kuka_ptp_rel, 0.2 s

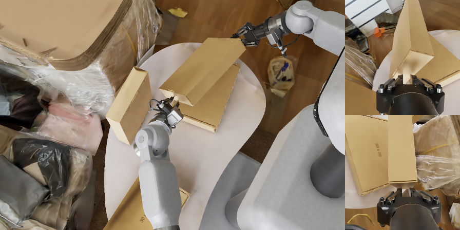R joints -103 40 56 93 -22 20 -35, 367 -491 178, 64 23 -74, 77 -15 62, 18. L joints 36 -74 24 -87 20 14 46, 425 -178 166, 17 -73 -67, -91 15 -39, 18. Camera 187 226 1352, 17 -28 -95, -85 -52 0

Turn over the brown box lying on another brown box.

R: PTP_REL {A1 8.32, A2 -9.35, A3 -6.51, A4 -3.96, A5 9.47, A6 -3.14, A7 -12.30}
R: GRIP(18.0)
L: PTP_REL {A1 -2.42, A2 -1.83, A3 -2.20, A4 1.99, A5 -4.55, A6 7.45, A7 6.81}
L: GRIP(17.6)
